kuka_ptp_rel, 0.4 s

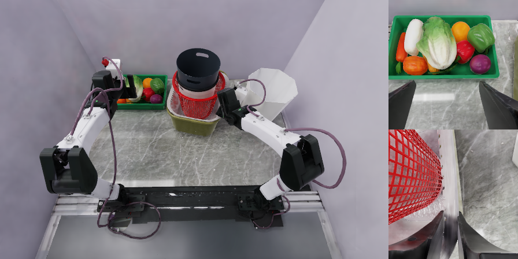R joints 27 91 66 -21 27 44, 396 -154 172, 78 -10 -62, -33 -90 -27, 19. L joints -1 86 67 -3 0 0, 464 309 256, 93 1 -37, 1 -100 0, 89. Camera -124 6 864, 51 -2 -86, -1 -100 2

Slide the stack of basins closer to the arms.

R: PTP_REL {A1 0.38, A2 -5.95, A3 -5.06, A4 -1.13, A5 0.38, A6 0.17}
R: GRIP(0.0)
